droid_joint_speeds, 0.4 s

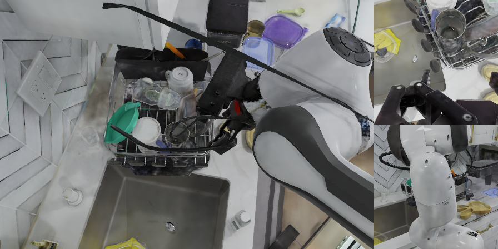R joints -30 -18 25 -124 27 123 141, 552 36 254, 31 23 -92, 40 -91 -9, 87. Camera 400 266 814, 34 -30 -89, -65 -76 1

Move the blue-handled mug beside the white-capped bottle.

[0.29, 0.98, 0.27, 0.99, -0.96, -0.28, 0.49, 0.00]
